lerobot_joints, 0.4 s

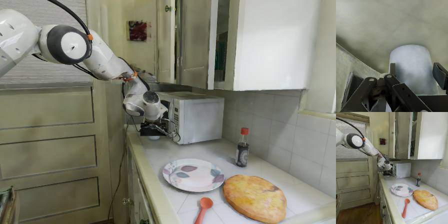R joints 15 46 8 -90 73 158 -104, 732 334 45, 36 61 -70, -86 52 1, 58. Camera 240 -572 376, 54 82 -20, 84 -55 0
{"j1.pos": 15.2, "j2.pos": 45.8, "j3.pos": 8.5, "j4.pos": -89.5, "j5.pos": 72.5, "j6.pos": 157.7, "j7.pos": -103.9, "grip.pos": 64}

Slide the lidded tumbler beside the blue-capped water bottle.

{"j1.pos": 16.6, "j2.pos": 46.9, "j3.pos": 8.0, "j4.pos": -88.1, "j5.pos": 72.2, "j6.pos": 159.8, "j7.pos": -101.7, "grip.pos": 65}
